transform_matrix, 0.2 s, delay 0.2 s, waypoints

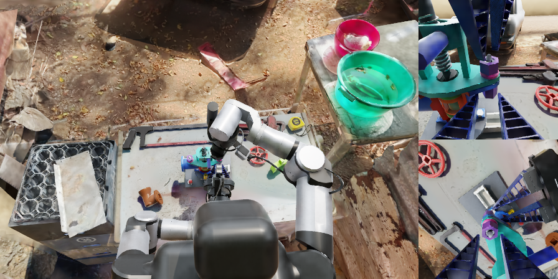R 438 -35 206, -2 0 -100, -82 57 2, 32. L 414 -30 142, 98 -6 -18, -6 -100 0, 31. Camera 18 17 1204, 44 -1 -90, -6 -100 -2
right matrix: -0.568 -0.823 -0.019 0.438 -0.823 0.569 0.002 -0.035 0.009 0.017 -1.000 0.206; gripper: 0.032
left matrix: 0.177 -0.062 0.982 0.414 -0.012 -0.998 -0.061 -0.030 0.984 -0.001 -0.178 0.142; gripper: 0.031

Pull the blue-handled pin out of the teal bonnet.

right matrix: -0.470 -0.883 -0.014 0.415 -0.883 0.470 0.004 -0.086 0.003 0.014 -1.000 0.223; gripper: 0.031
left matrix: 0.335 -0.121 0.935 0.392 0.012 -0.991 -0.132 -0.005 0.942 0.056 -0.330 0.148; gripper: 0.030
